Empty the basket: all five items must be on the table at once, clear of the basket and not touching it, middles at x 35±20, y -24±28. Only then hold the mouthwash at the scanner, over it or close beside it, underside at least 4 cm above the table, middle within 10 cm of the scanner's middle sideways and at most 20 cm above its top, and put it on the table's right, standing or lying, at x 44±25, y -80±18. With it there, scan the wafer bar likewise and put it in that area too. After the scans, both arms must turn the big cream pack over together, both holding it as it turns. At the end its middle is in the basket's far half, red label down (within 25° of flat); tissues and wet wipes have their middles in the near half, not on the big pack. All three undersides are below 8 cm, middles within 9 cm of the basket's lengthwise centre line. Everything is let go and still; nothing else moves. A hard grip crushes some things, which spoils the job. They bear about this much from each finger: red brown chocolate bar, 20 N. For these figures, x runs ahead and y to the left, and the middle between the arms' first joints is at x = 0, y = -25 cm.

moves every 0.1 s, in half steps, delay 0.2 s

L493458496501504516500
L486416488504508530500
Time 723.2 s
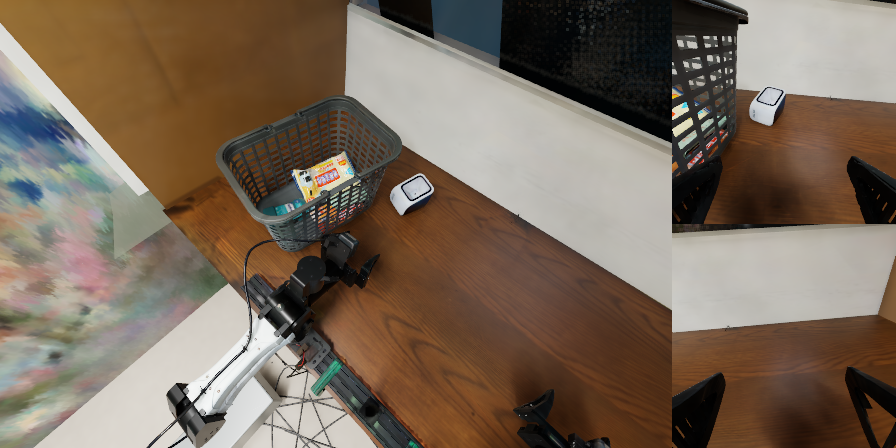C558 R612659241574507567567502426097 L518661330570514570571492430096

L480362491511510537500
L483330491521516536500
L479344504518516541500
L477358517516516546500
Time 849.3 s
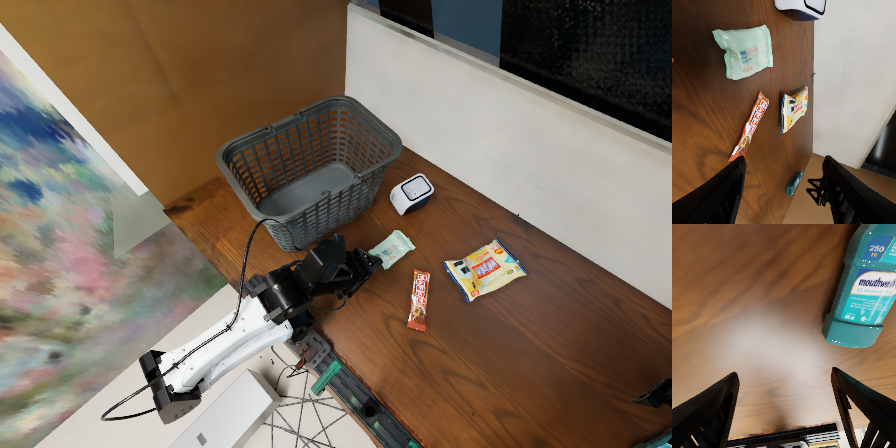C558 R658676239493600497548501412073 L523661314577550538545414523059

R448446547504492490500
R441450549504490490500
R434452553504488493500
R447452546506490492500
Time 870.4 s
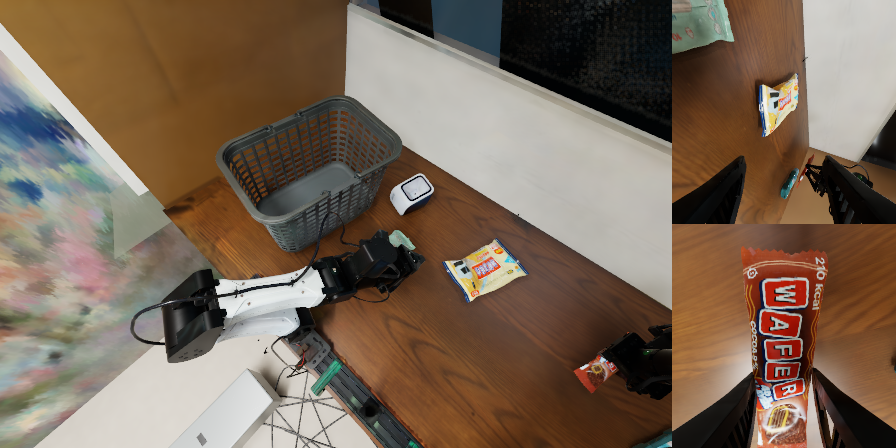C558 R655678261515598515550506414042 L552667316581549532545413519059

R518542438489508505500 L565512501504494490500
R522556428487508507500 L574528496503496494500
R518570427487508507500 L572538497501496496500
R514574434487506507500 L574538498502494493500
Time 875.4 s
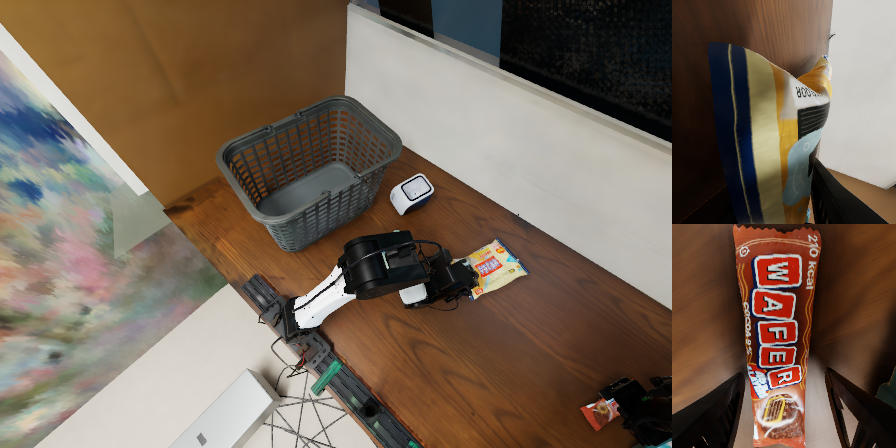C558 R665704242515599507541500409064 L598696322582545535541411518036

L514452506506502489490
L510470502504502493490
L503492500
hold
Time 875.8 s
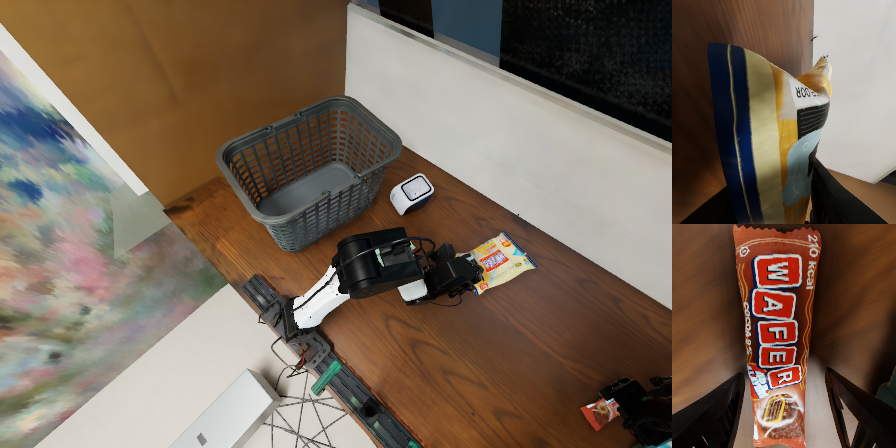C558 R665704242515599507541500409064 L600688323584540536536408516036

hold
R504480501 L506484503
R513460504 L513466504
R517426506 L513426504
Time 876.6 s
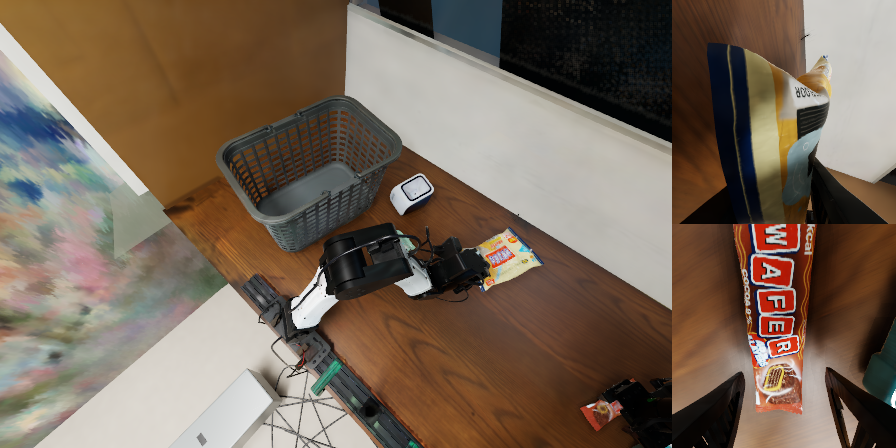C558 R661697241504600502541500409064 L601676323584543534539410516036

R485366570556488507506 L480422511507540510490
R480370580559488507500 L476440507505548511490
R475372586559490504500 L476446501506552509490
R483382578552492499500 L483452494506546503490
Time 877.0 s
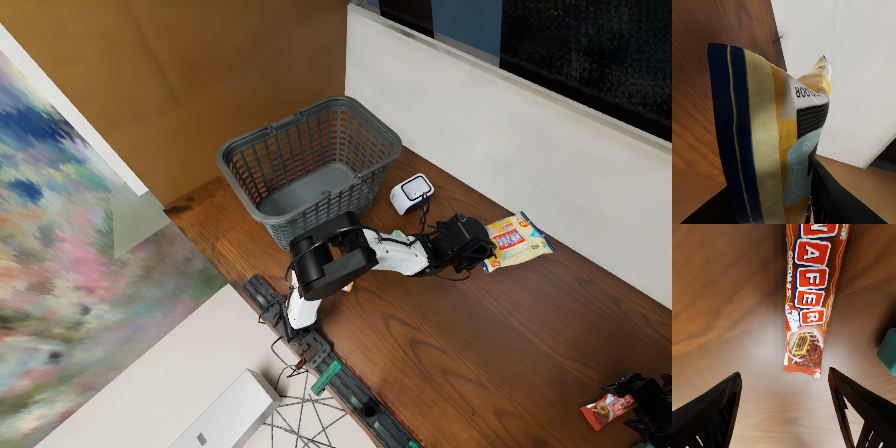C558 R653688246487598518542521412069 L596662329585547524547412509035

R477384577551492498500 L482458490506548500490
R470384582550490499500 L476462490504548501490
R469386580548490498500 L475466494503546503490
R465386587550490499500 L475466494504546499490
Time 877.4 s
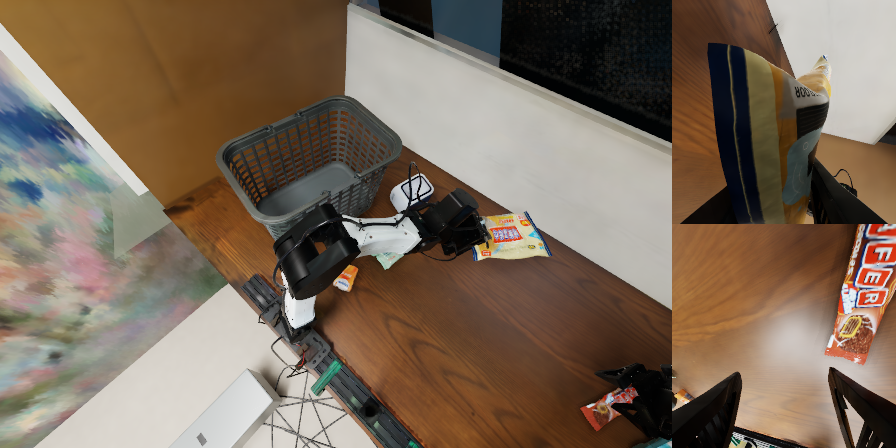C558 R647681253476591533539540417069 L590657332585552508552415499035

R460388588551490501500 L473464492504548496490
R460390586551492501500 L472470488501548496490
R455390586549492502500 L472476485500548494490
R448392584549492505500 L475482483499550493490
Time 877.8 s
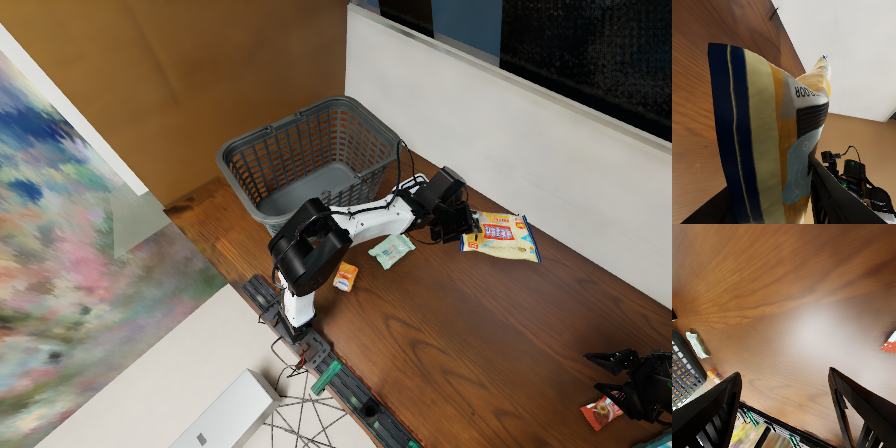C558 R639676263466582545537556426069 L584654335583555493554417490035

R443398580549492508500 L478490480496550493490
R438402577548494512500 L482500476493550493490
R436404578548494512500 L485514473490552493490
R438404574546494514500 L486520471487550493490
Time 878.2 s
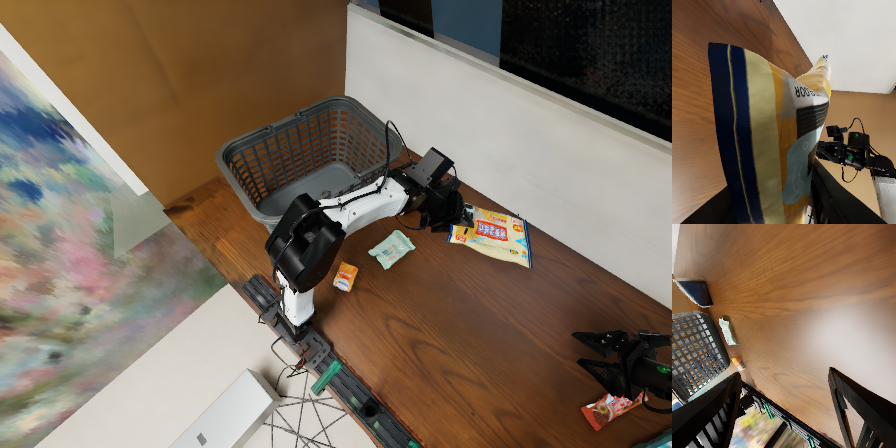C558 R630670273457571556534570437069 L578649335581555479551417478035

R436400575548494515500 L491520467486548488490
R441400571548496515500 L494514465485546484490
R445400564546496514500 L498512463482544484490
R457406547538498511500 L502510470482534484490
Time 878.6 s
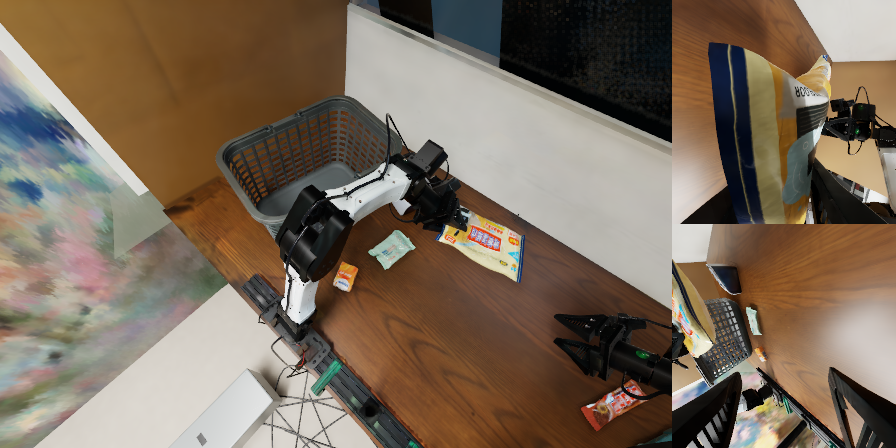C558 R620666283448558563528581449069 L574651332574555462547416471035

R465408539535498508500 L505510473482528484490
R470412535534498506500 L503508472479524487490
R470414532532496505500 L505510470478522488490
R473416529530496505500 L506510475476520490490
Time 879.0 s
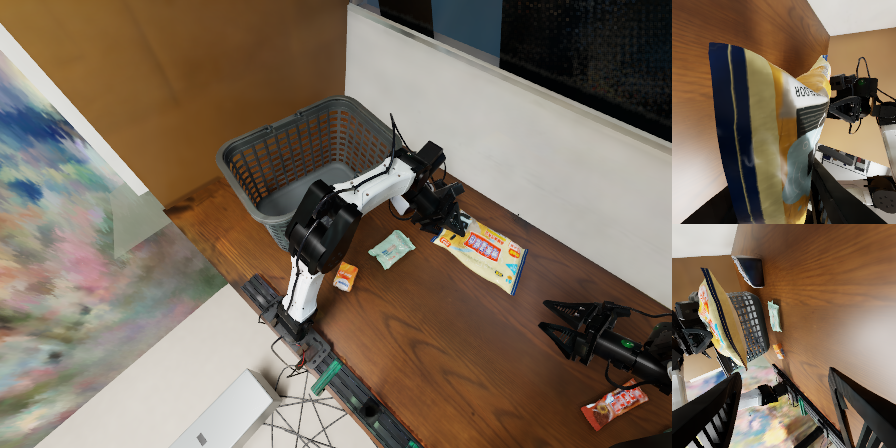C558 R615662288444547568522588458069 L573651329570552451540415466035

R477418525530498502500 L506510477476516493490
R481422524528498500500 L507510479476514493490
R478422521527498502500 L507510479476512493490
R478422521525498500500 L507510479475512494490
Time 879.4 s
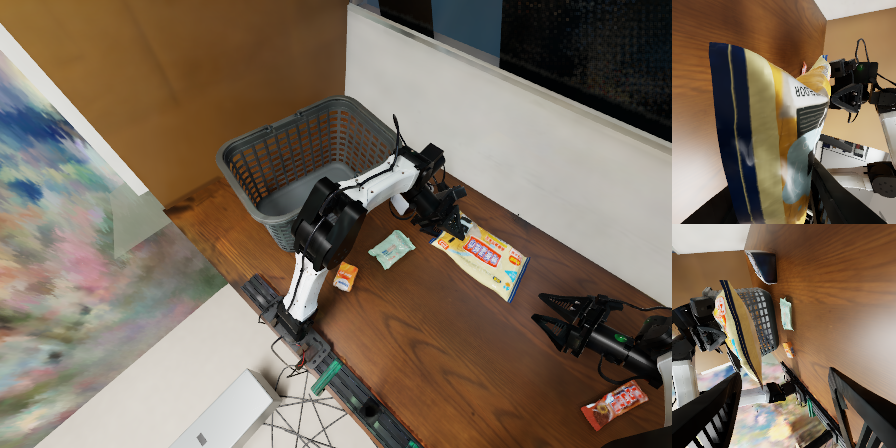C558 R611660292440540570518591463069 L572651328567550445535413464035

R478422518525498500500 L507510479475512494490
R483424514524498499500 L509510480475510494490
R488426511523498498500 L509508483475506494490
R491430508521498496500 L509508483475504497490
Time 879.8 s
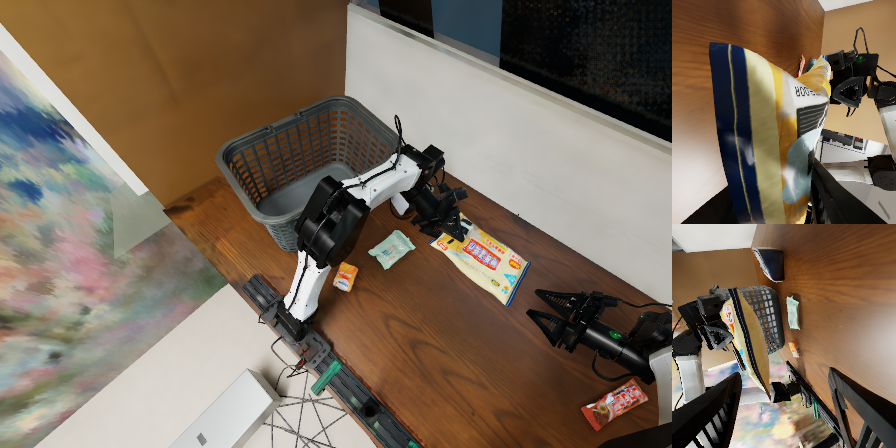C558 R610659293439537570516592465069 L572651327566549442533413464035

R493430510521498493500 L509508483475504497490
R494432508520498495500 L507508485476504498490
R494432508520498495500 L509506486479502498490
R496438507519498493500 L506498489483502497490
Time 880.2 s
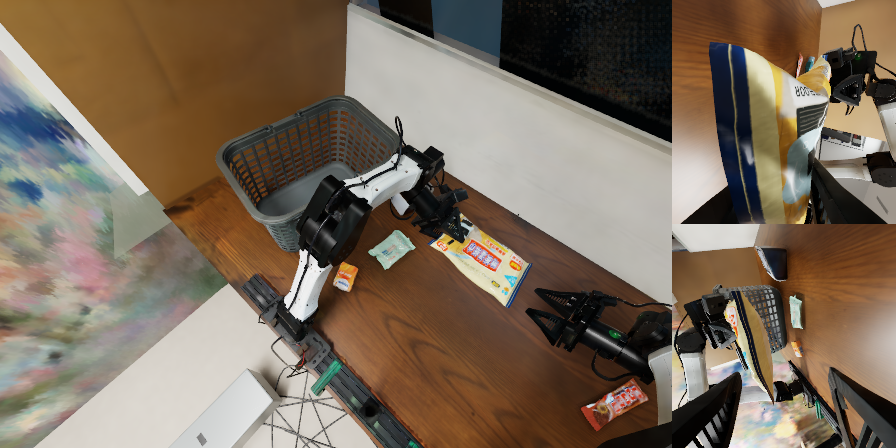C558 R609657294439535571515593468069 L572653326565546439532411467035

R500452508516500493500 L504492490487502496490
R500472506509500494500 L504492493492500497490
R500490503 L503496497
R503502503
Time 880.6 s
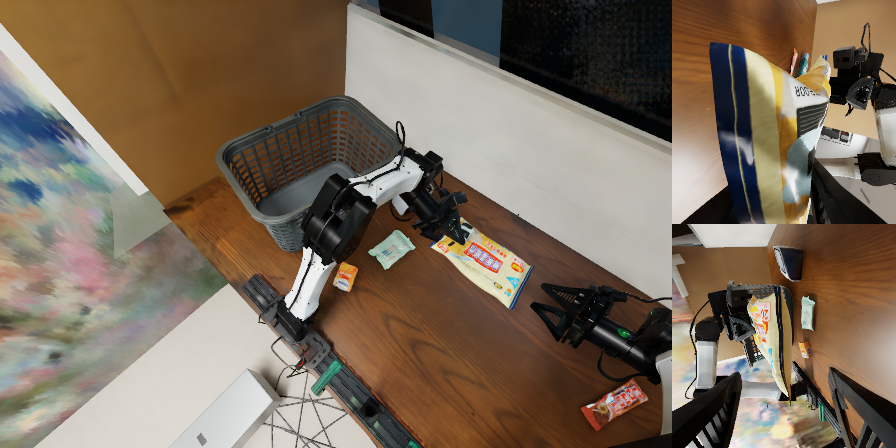C558 R608650294439531573518595475069 L573653325566541437530409472035

R504504501
R503506500
R503506500
R503506500
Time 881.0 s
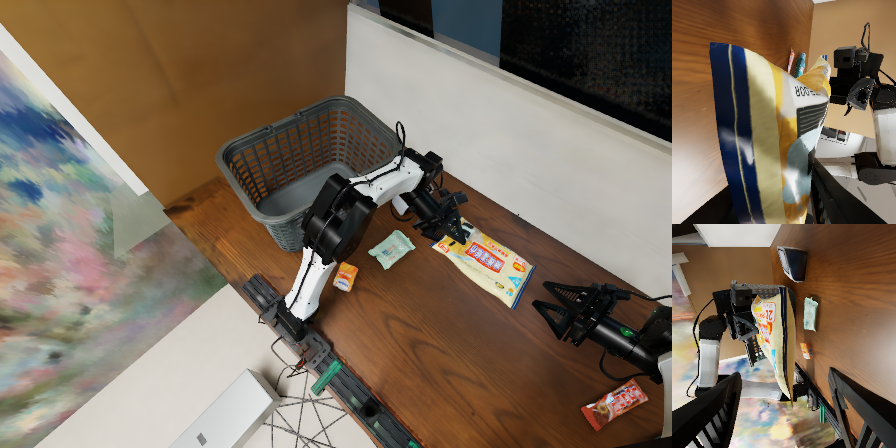C558 R608649295439531573518595475069 L573652325566540436530408473035

R503506500
R503506500
R503508500
R503506500
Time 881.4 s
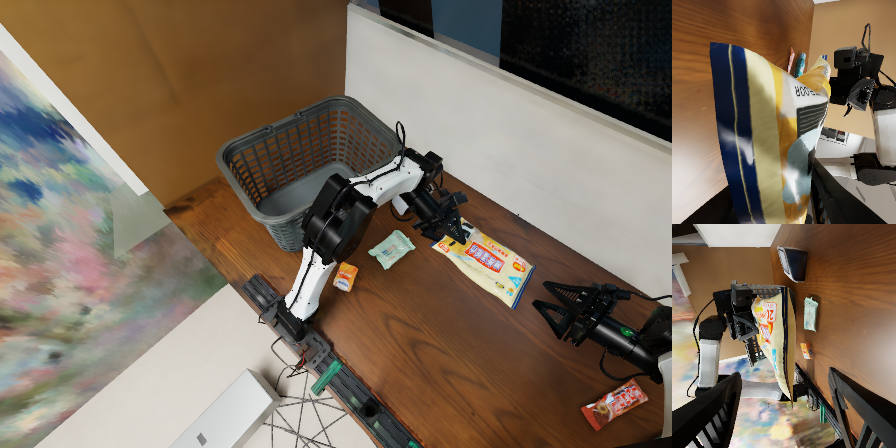C558 R608649295439531573518595475069 L573652325566540436530408474035

R503506500
R483520511501494504500
R469532519503490509500
R460538522503488511500
R459538521500488517500
R464536518497490517500
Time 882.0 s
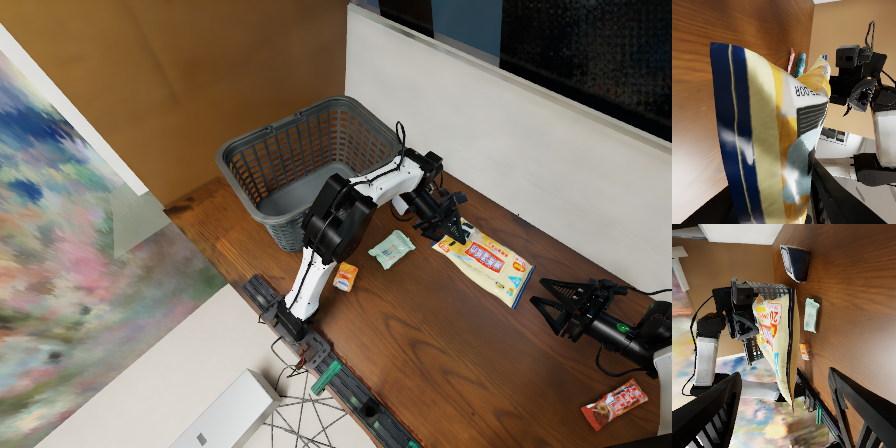C558 R605650298436530571521596480069 L573652325566540436531408474035

R470528518498492516500
R473524515498494516500
R477522511498496516500
R477524508495498515500
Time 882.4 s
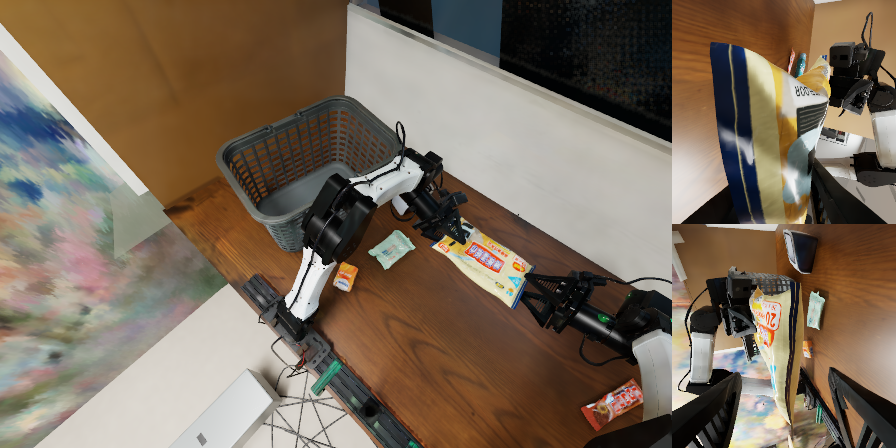C558 R601651301433527569521596482069 L573652325566540436531409474035

R477526505493498515500
R476524504490498515500
R479520504493500513500
R483520500494500511460
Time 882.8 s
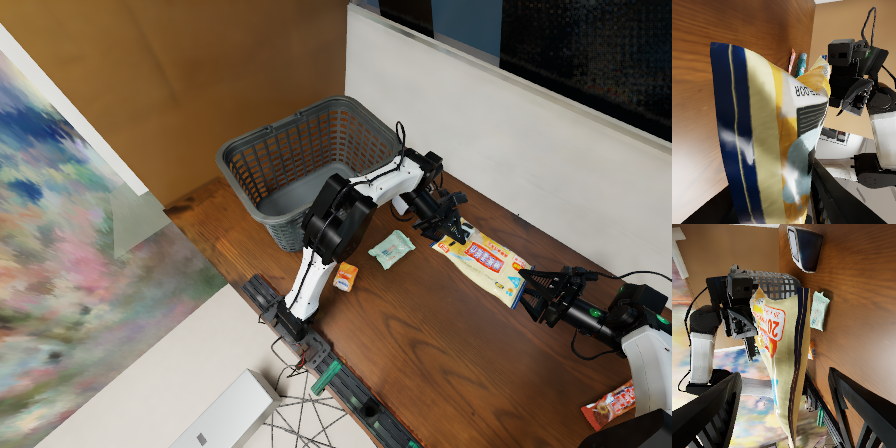C558 R600652303432526569519597482069 L573652325566541437531409474035

R483516494491500514460
R486510491494500511460
R487508493497498508469
R487506493497498508472
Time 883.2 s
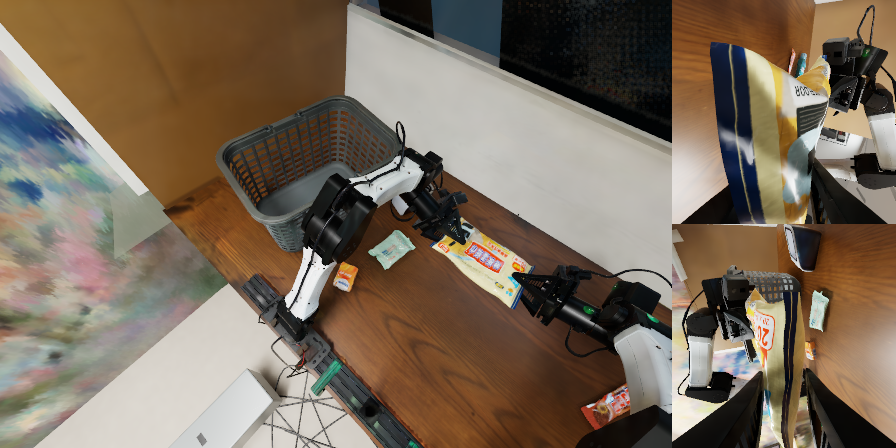C558 R599654304432526569518596481030 L573652325566541437531409474035

R487506493497498508472
R487504493498498507472
R489504494498498507490
R490502496
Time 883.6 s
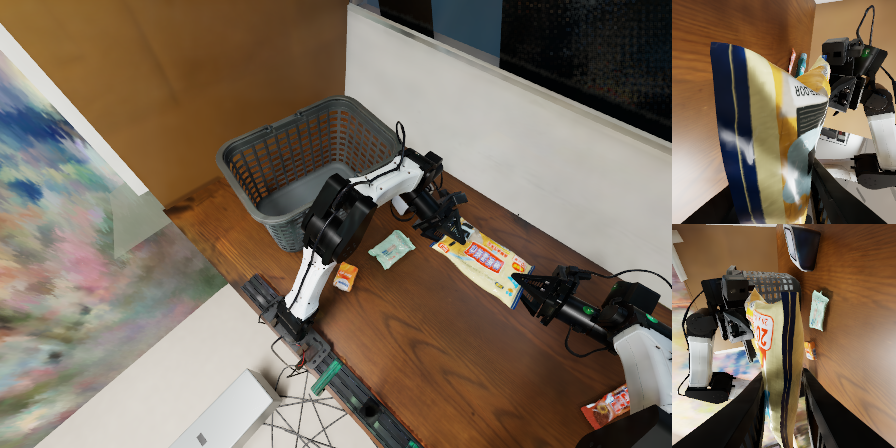C558 R599655304432526568517597481028 L573653325565541436532409474035

R492500497 L501496501
R493498498 L501496501
R493498498 L503496500
R494496500 L503494500
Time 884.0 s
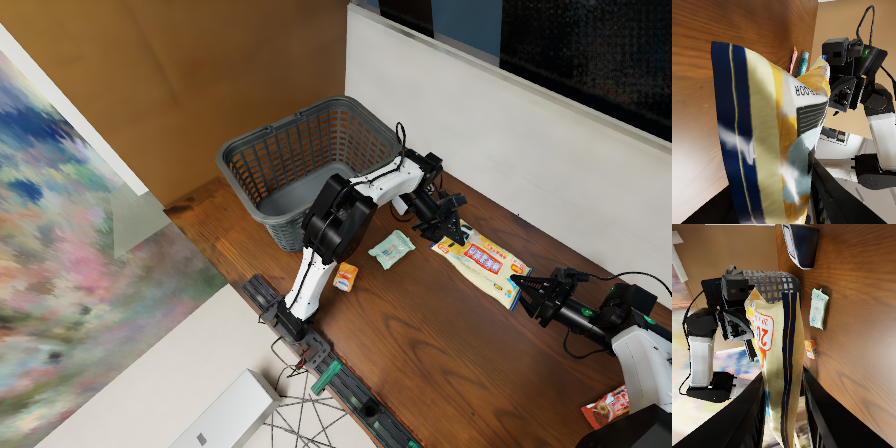C558 R598655304432525568516597480028 L573653325565541436532409474035

R494496500 L503494500
R494496500 L503494500
R494496500 L503494500
R494496500 L501496501
R494496500 L501496501
R494496500 L503496500
R496498501 L503496500
R497498500 L501496501
R503484509510500493490 L508482509509500489490
R511470517519500485490 L517470514519502479490
R515456521524498476490 L521458516524502474490
R517446523527498474490 L522448517527500471490
R521436527533498468490 L524440519530500468490
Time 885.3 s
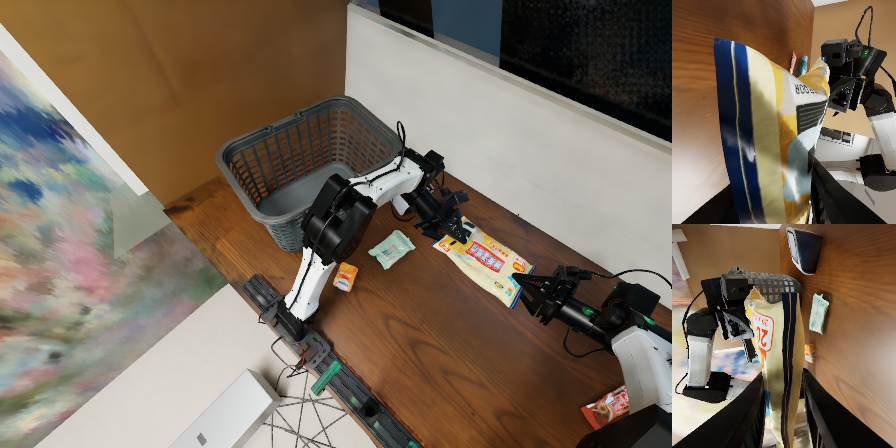C558 R600654305433525570521597486028 L575652327568542439526409467035

R521436527533500465490 L520440517529500469490
R521438527533500465490 L518444516527500471490
R521438527533500465490 L518446516527502471490
R522440529533500462490 L520450514527502471490
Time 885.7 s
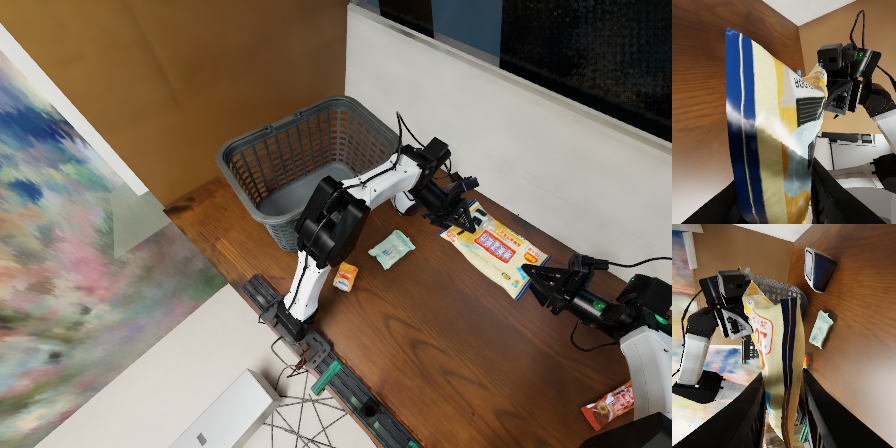C558 R604646309436523574535594502028 L579644331575539447510414450035

R522438529535500461490 L518450513529502469490
R521436527537500458490 L518448513530502468490
R518436527537500458490 L515450510529500469490
R517436526537500458490 L515450510529500469490
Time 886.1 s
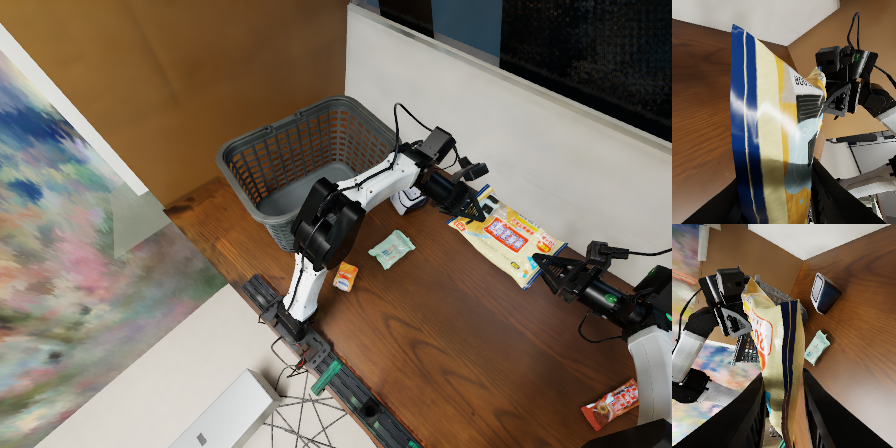C558 R608640312440521577550585516028 L583637335582534453495423436035

R517436526539500460490 L514450509530500471490
R515436524539500460490 L514452509530500471490
R514438523539500460490 L515452507530500471490
R512436521539500460490 L514452506530500471490
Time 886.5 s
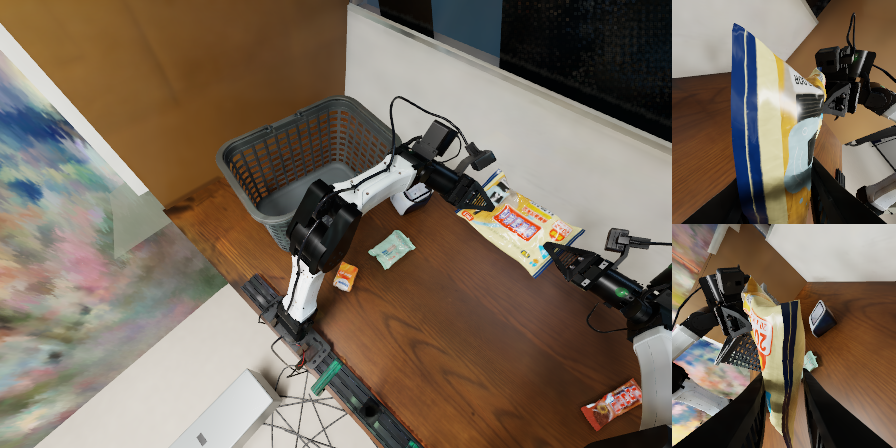C558 R611632316444517581566569531028 L586630339587525458480440423035

R511436520539500460490 L514452506532500472490
R510436519540500458490 L513450504533498471490
R511434517542500457490 L514450503534498469490
R510436516540500458490 L514452503533498471490
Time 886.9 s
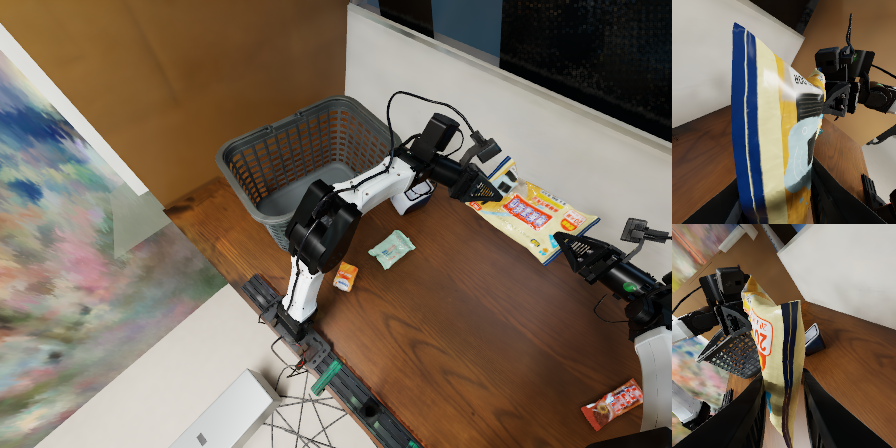C558 R614625319448512584577549541028 L589624342591516461470460413035

R510438516540500458490 L514454503533498471490
R510440516540500458490 L515456505532498469490
R510444516540500458490 L518462505530498471490
R511452514539502462490 L520470506529498472490
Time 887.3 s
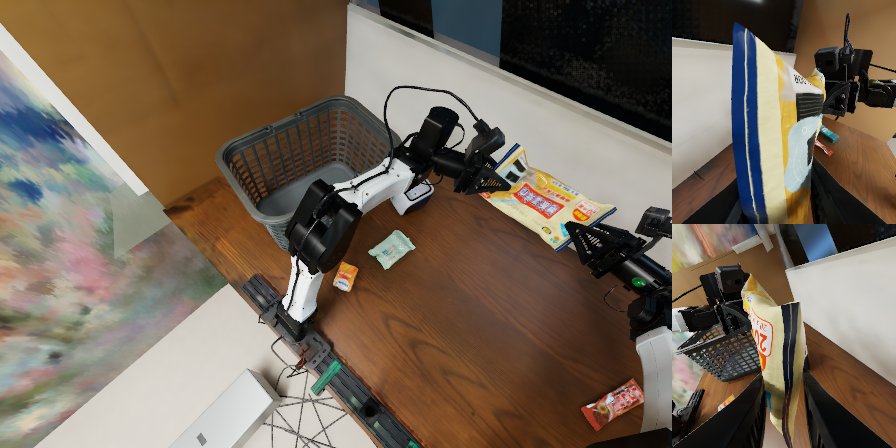C558 R615616320450505586585522548028 L591615343593505463463487408035

R512462516537502464490 L522478509527498474490
R514470517536502465490 L527486510524498476490
R515476519535502467490 L529492513523498478490
R518478519535502467490 L532492516524498476490
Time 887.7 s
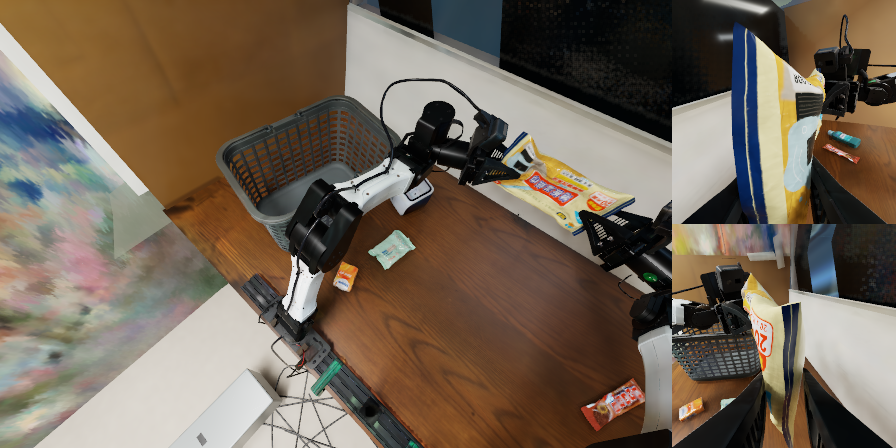C558 R616607321450496587587492550028 L591606343592494462463516408035

R518474519536504465490 L532488516526500475490
R515468516537504464490 L531484515526500472490
R514466514539502462490 L529480513526498472490
R513468513537502464490 L531482512524498474490
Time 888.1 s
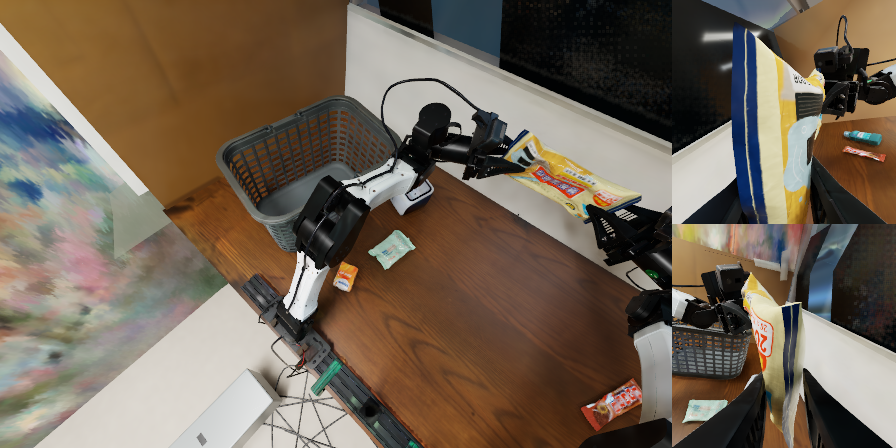C558 R617603322450489586583468545028 L592601344590485459467540414035

R511472512536502465490 L531484512523498475490
R511474509536502465490 L530484510523498475490
R510474507536502465490 L530484510523498475490
R508474506536502465490 L528484509522500473490
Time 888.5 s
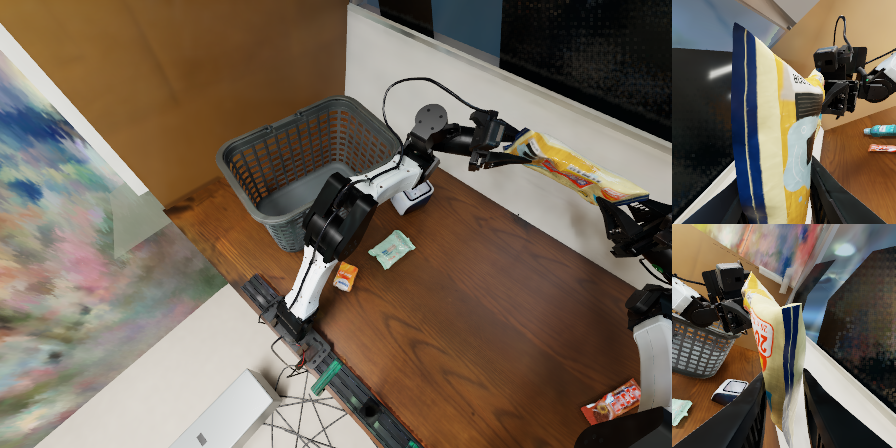C558 R617597322448482583576445535027 L592595345586479454475561425035

R507476504536502465490 L530486508522500473490
R507480504535502467490 L530490508517500475490
R506482503533500468490 L528490506516500476490
R504484501533500468490 L527490505516500476490
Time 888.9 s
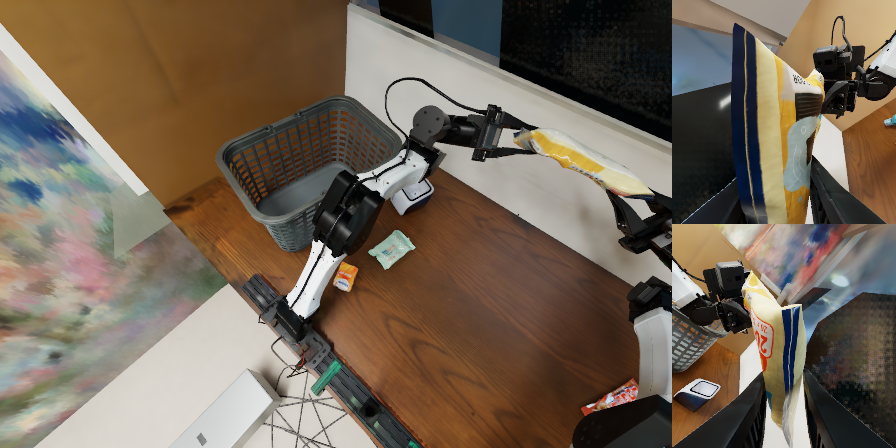C558 R617591322445475580564426522027 L592590344581474448487579440035

R503484500532500469490 L527490505516500476490
R503486497530500471490 L525492503515500478490
R501488496529502469490 L525492503515502478490
R501490496529502469490 L524494502513502476490
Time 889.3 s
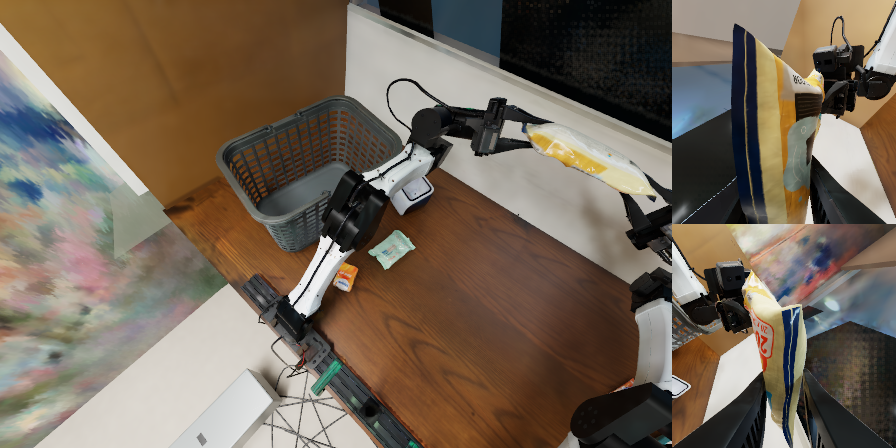C558 R616587321441470575551414507027 L591585343577472443500590456035

R499492496529500469490 L524496502512502478490
R501502499519500479490 L527504505502502487490
R504510501509500489490 L531512509492502494490
R506514503503500492490 L531516509486502500490
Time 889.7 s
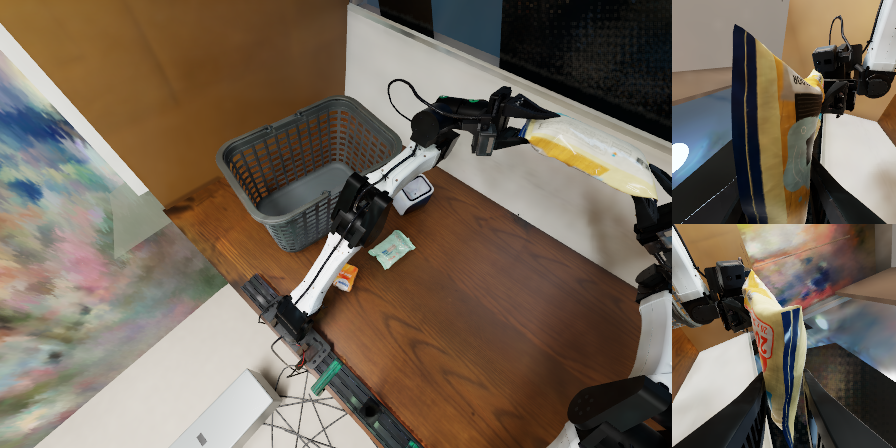C558 R615583320437468571539408492027 L590581342573471438513595471035

R504514501503498492490 L531518512484502501490
R504514501502498493490 L532518510484502501490
R504514501502498493490 L532518510483502503490
R503512503 L528516509484502501490
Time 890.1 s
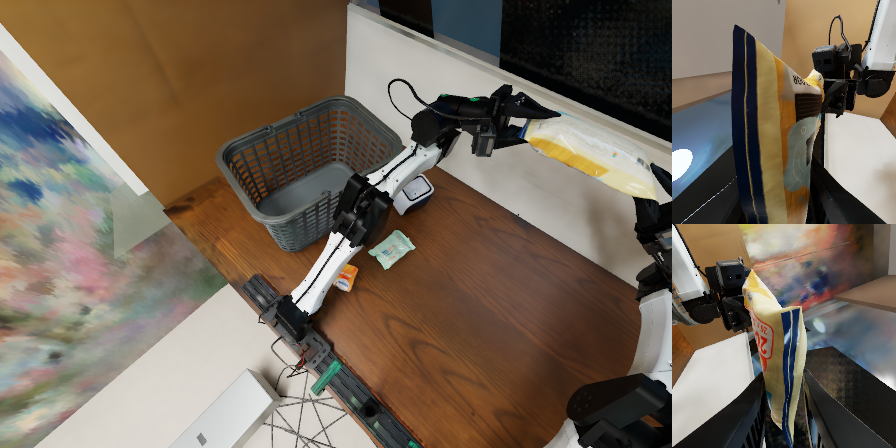C558 R616583320437467570538408491027 L590581342573472437514595473035

R499506499 L521510505484502501490
R492498497 L516502502487502501490
R486492497 L510496502489502500490
R486494500 L506496503490502501490
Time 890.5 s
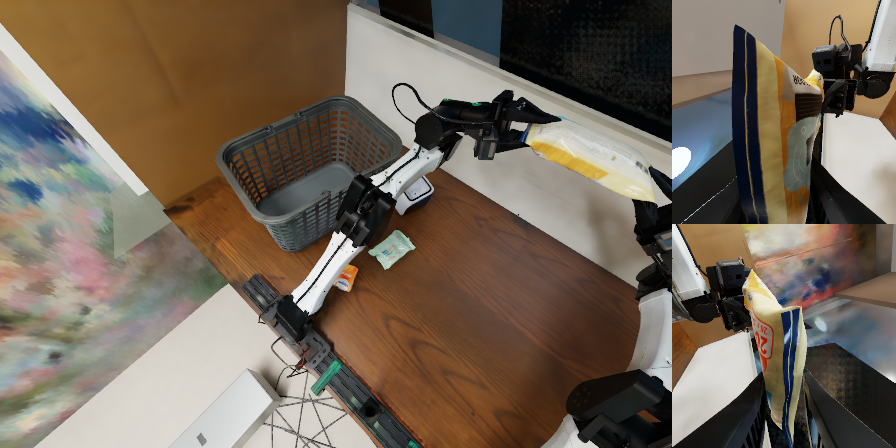C558 R618586320437469571538408493027 L592584342572471438513595471035

R484494501 L504496504490500501490
R484496501 L506498506490500501490
R486496503 L506498506490500501490
R486496503 L504498504490500501490
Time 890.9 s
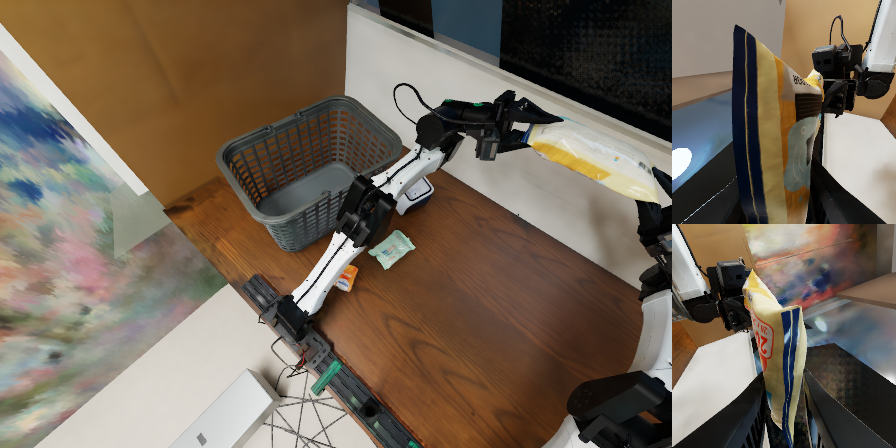C558 R618585320437469571537408493027 L593584342572470437513595471035

R484496501 L503498506490500501490
R484496501 L503498506490500501490
R486496503 L503498506490500501490
R486496503 L504498507490500501490
R484496501 L503498506490500501490
R486496503503498497540 L503498506490500501490
R486498503503498497540 L504498504490500501490
R489494503503500500536 L503496506489500500490
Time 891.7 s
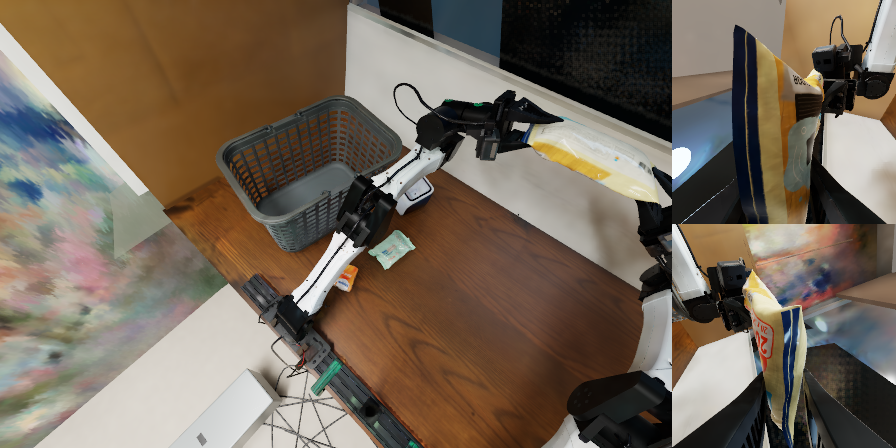C558 R618586320436470571536407493036 L593584342572471437512595471034

R524478493510508513508 L491488522492494494490
R538472488513512513500 L487484529492492491490
R534470489512510516500 L487484524493494493490
R531472489511510514500 L488484522494494491490
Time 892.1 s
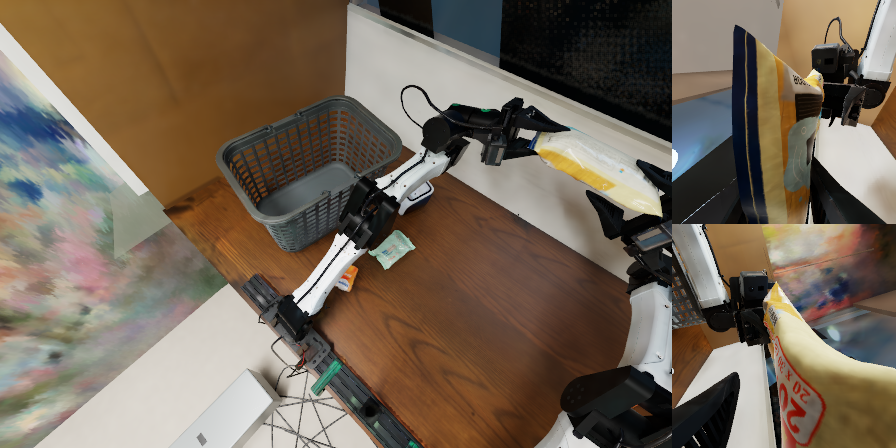C558 R611589322430478568529404498072 L595586339571472435508595468034

R526474492508508514500 L491486520496494493490
R533476477507520510500 L480488528497484494490
R536474460508532506500 L468490533501474496490
R542470443510544496500 L453482532509466494490
